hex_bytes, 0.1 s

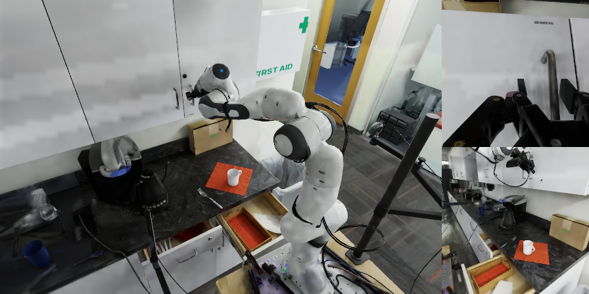R -134 582 1180, -40 64 66, -85 2 -53, 44. Camera 1360, 0 61 80, 100 0 0

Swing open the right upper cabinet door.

8028048008008008007F7
